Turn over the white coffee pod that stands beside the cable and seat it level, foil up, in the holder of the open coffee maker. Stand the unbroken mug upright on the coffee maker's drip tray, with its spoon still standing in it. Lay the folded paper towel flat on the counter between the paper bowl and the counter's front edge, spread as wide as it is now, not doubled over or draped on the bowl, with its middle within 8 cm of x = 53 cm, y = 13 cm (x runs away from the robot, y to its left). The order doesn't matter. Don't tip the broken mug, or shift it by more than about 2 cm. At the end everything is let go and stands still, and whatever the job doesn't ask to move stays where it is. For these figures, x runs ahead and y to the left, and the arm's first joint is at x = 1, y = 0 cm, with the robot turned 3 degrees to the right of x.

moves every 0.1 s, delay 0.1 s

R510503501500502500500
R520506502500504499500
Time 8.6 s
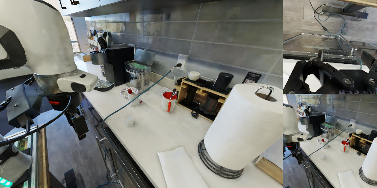C533 R445579309495600496427499568089e341473283

R540512503500508499500
R558516504500511499500
R574522505499514500500
R586526507499516500500
R593529508498517500500
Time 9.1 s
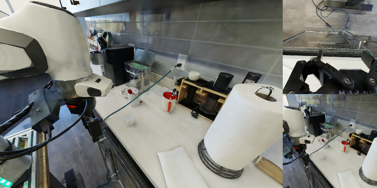C533 R462583310498600498435501576089e356471290

R596531509498518500500
R597531508498518500500
R598531508498518500500
R598530507497518499500
R598530507497517499500
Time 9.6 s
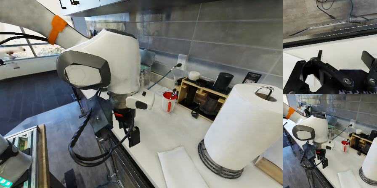C533 R490592313499600498450501587089e385472304

R598530507497517498500
R597530506498517498500
R590528505498517499500
R583526505499516500500
R565520505499512501500
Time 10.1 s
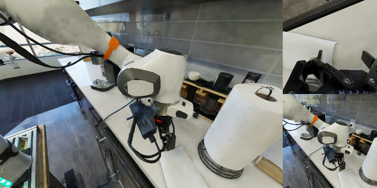C533 R524603315503600495470506595089e411488317

R550515506500510502500
R531509505501507502500
R517504505501505502500
R508501504502503502500
R503499504502502502500
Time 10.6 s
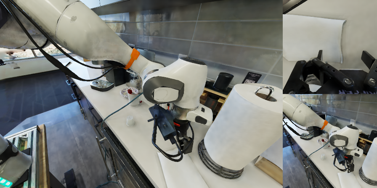C533 R537607315503600493476507597089e422499320

R501499504502502503500
R500499503502502503500
R500500503502502502500
hold
hold
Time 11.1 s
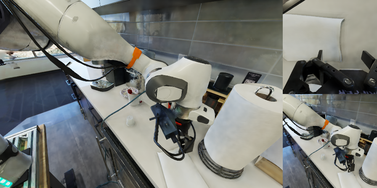C533 R537606316501600495478505597089e423500320

hold
hold
hold
hold
hold
R499506499500500500484
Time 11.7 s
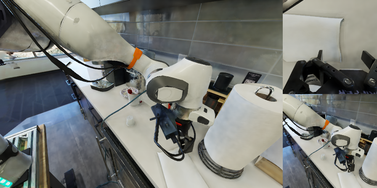C533 R537607316501600495478505597089e424501320

R497512499500500500484
R496519499500500500468
R496524499499500500479
R496527499500500499467
R497529499500500498475
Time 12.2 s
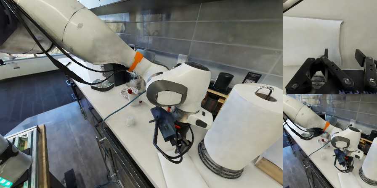C533 R536612316498600495478505598055e425502320

R499526499500500497485
R500522498500500497495
R501514499500500497500
R502508499500500497500
R502503499500500497500
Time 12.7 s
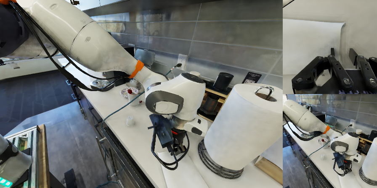C533 R535619316498600495479505598040e427505321

R502501499500500497500
R502501499500500497461
R502501499500500497461
R500501499500500497464
R498501499500500498474
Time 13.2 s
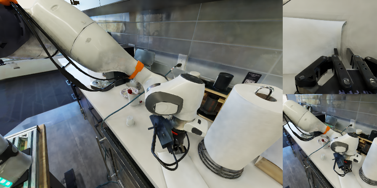C533 R536620316500600495479505598017e427505321

R497500500500500499484
R496499500500500500491
R496499500500500500491
R496499500500500501491
R497499500
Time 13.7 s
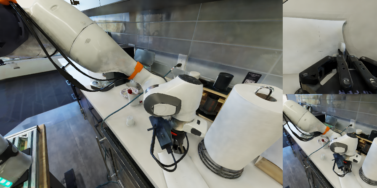C533 R536620316501600495479505598009e426505321

R498499500
hold
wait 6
R496489502500498500491
R494479503500497500491
R489457505500494500491
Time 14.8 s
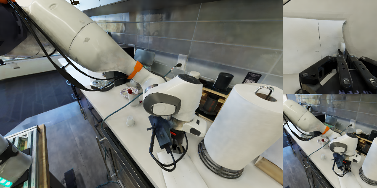C533 R535619317501600495479505598009e425503321

R483438505499492500491
R478421504499489500491
R474412504499488500491
R471409503499487500491
R470409503499487500491
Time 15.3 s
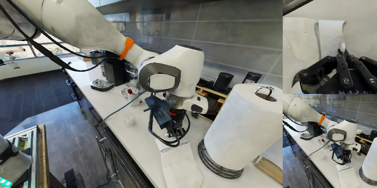C533 R530592321501600496469504595009e414491318

R467414506499487500491
R466417510498487499491
R459427519498486499491
R453435528498485499491
R444452539498485499491
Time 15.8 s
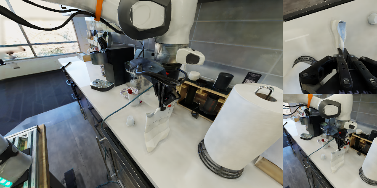C533 R517561329501600497456504589009e398478313

R439464547499486499491
R436478552499487499491
R434486554499489499491
R435494554497490497491
R435498554496491496491
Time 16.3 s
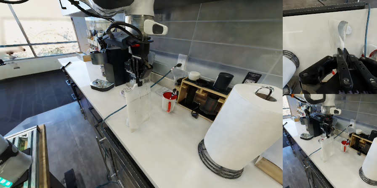C533 R493550350501600497440503580009e382471309

R439508554493493493491
R443516555490495489491
R449528555487497485491
R454537556486498483491
R457542557487499483491
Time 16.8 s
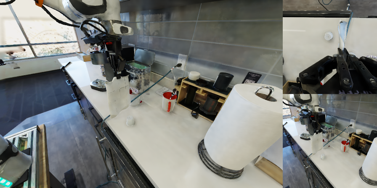C533 R468557372510598482435520574009e372469308

R459543558488500483491
R462543560490500485491
R464543564492500487491
R465545566495500490491
R465547567496500492491
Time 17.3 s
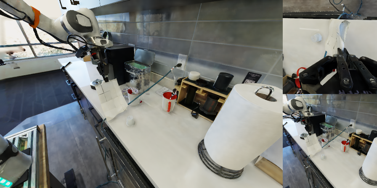C533 R446572392526591468440541568009e372471316

R467551568497500494491
R469555568498501495491
R472563566499501496491
R475569563
R479570559
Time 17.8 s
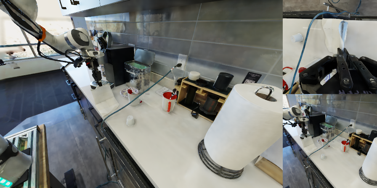C533 R430589409530588464442547566009e376476331

R482569555
R489556546
R494544539
R501527530
R505515523503500499491
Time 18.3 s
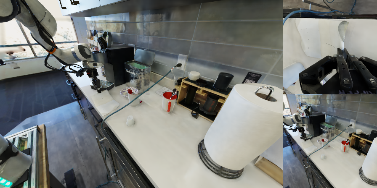C533 R421610421530587462442548566009e381485346

R507508519503500499491
R508505517503500499491
R507505515503500499491
R507506514
R506507512
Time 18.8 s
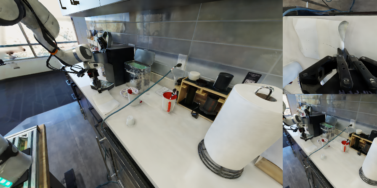C533 R422610424531588463442548567009e382487348

R505507508
R503505505
R503502502
hold
R501498499
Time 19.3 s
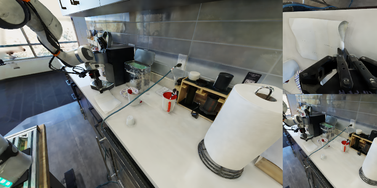C533 R423612426531588464443547567009e383489350

R500498498
R499498498
R499498498
R499498498
R499498498
R499498498
R499498498
R499498498500499500518
R499498498500499500518
R499498498500499500518
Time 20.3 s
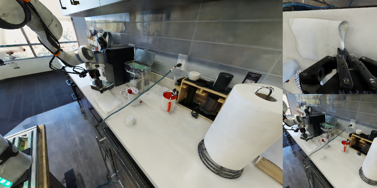C533 R423612426531588465443547567019e383488350

R499499498500499500508
R499500498
R499500498
hold
hold
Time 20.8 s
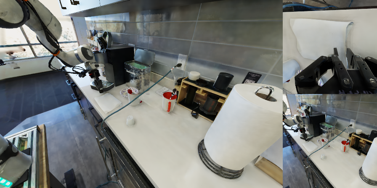C533 R423612426531588465443547567027e383488350

hold
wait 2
R499491502
R497481504
R500461504500498501500
R502444502501497502500
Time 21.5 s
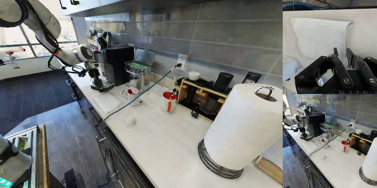C533 R423609427532589467441546567027e382486347

R521441487502491504500
R538444472504485506500
R554454457506481508507
R561463449508478509507
R561468447509477509508
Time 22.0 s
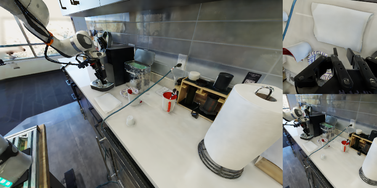C533 R439589421534591479427540556034e379478333

R558469448509476509500
R557471453510475509505
R558472457510474509500
R562476461510474509505
R566480465511474508500
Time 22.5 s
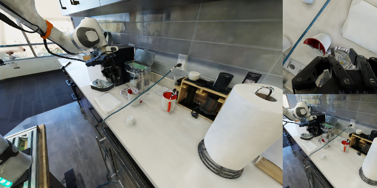C533 R465577402528596500409527532040e377472317

R570487470511474508500
R574491475511473508500
R580497482510473507500
R586502489510473507500
R589511493509473508500
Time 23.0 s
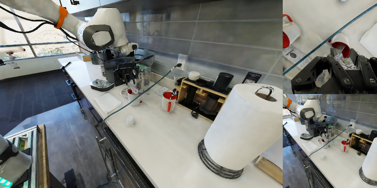C533 R491571387518596521402518503043e384474315

R590516497509473510500
R592519499510473510500
R594520501510472510500
R589520503510474510500
R582518507510476509500
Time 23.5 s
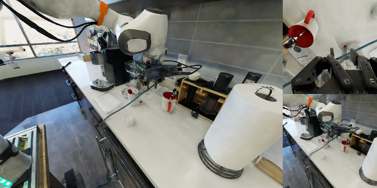C533 R520575378501595531404510472043e407486321

R562514512509483507500
R552505516509487504500
R541497516509490504500
R526497515508493504500
R517501512507496504500
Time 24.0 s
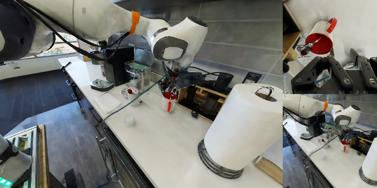C533 R537578378491593535410508457043e426505322

R510505509506498504500
R504505508505498504500
R501504508505499504500
R500503507505499504500
R501502505504499503500
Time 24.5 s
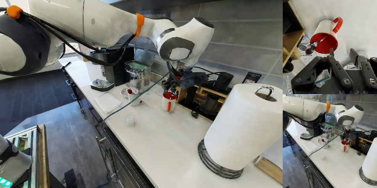C533 R538580379489592537410507456043e430512322

R504499503503500501500
R504495503
R503494502
R501494502
R499497501
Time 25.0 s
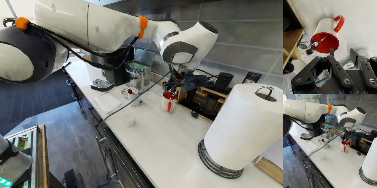C533 R540580380488591540410507456043e432515322

hold
R498501499
R498501499
R498501499
R498501499
R498501499
R498501499
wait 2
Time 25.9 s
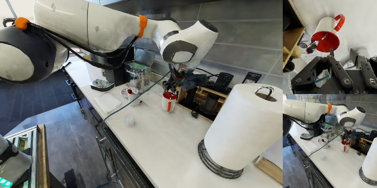C533 R539580381487591540411507456043e432515322

hold
hold
R500498499
hold
hold
hold
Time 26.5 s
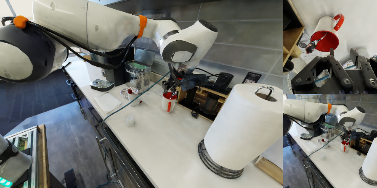C533 R539579380487591540411507456043e432515322

R502501499
R502502500
R502502500
R502501500
hold
hold
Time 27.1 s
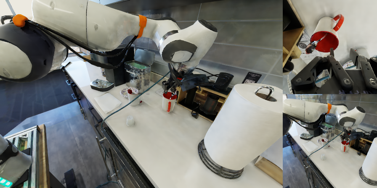C533 R539579380488591539410507456043e432514322

hold
R499510504
R498519509
R495535516
R492546521
R492548522
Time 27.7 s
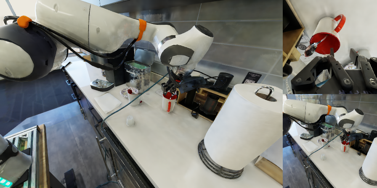C533 R538586383488591539410507457043e431515323

R493546520
R496536516
R498527512
R500515508
R502508506
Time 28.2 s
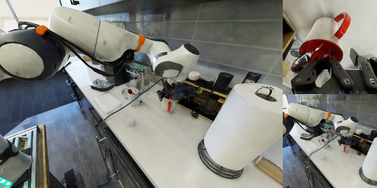C533 R535600388488592537410506457043e431516326

R502503505503498500500
R502502505503498500500
R502502505503498500460
R502502505503498500460
R503502505502498500461
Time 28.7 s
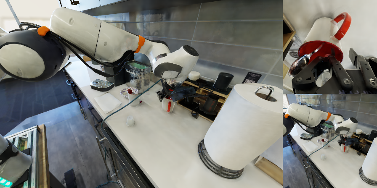C533 R535600389488592538410506457029e431517327

R503501504502499500471
R504501502502499500481
R502500501501500500491
R502501501501500500492
R501500501500500500492
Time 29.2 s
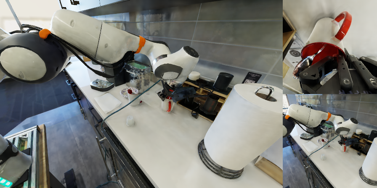C533 R536600389488591539410507456008e432517326

R501500501
hold
hold
hold
R499492500
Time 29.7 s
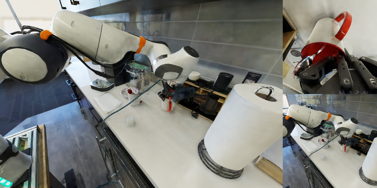C533 R536600389488591539411507456008e432518326

R499483500
R499476500
R498469500
R498471499
R498476498
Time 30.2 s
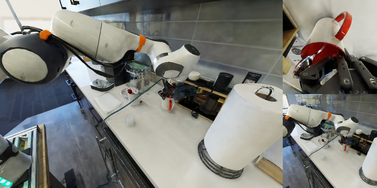C533 R537597390488591540411508455008e432518326

R497481497
R496484497
R496486497
R496486497
R496487497
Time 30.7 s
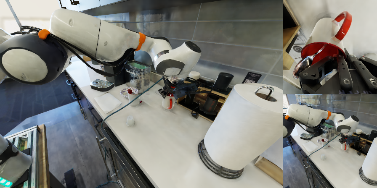C533 R537595390488591540411508455008e432518326

R497489496
R497493497
R498497497
R498502497
R498504498
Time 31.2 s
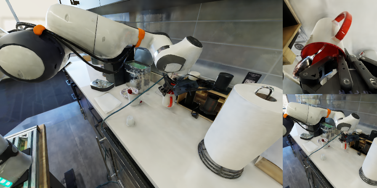C533 R537591390488591539410507456008e432516326

R498504498
R499503499
hold
hold
hold
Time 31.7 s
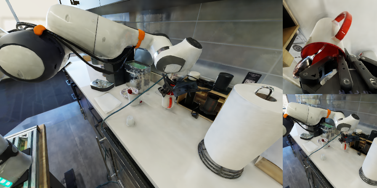C533 R536593389487591539410506456008e431516326

hold
hold
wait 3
R496493496
R490484492
R473471482501501500492
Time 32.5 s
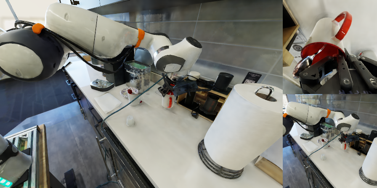C533 R535592389488591539410506456008e429512325

R458461473
R438460463501502500492
R423462456
R411468453502502500492
R399479451502503503492
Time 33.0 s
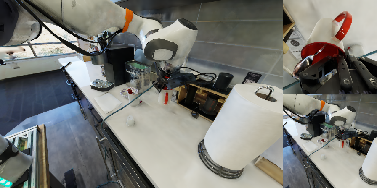C533 R525577380491592538409509458008e417495320

R389493457502503504492
R384502464502504505492
R385504482502504504492
R391497499502504501492
R401489522503505498492
